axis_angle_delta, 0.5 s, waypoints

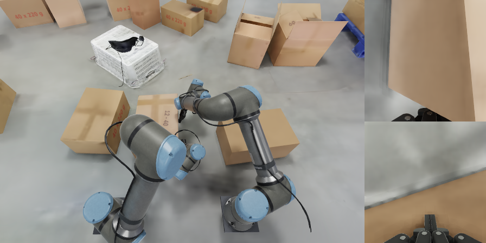R 625 -17 90, -44 38 -81, -88 0 48, 0. L 385 -19 128, 47 30 -83, 87 1 49, 0. Camera -153 -23 1222, 56 -1 -83, -1 -100 0

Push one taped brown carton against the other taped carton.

right position: 0.1 1.2 0.6; rotation: 0.88 -0.47 0.01 0.7
left position: 0.1 0.7 0.4; rotation: 0.11 -0.63 -0.76 0.8; gripper: 0.0
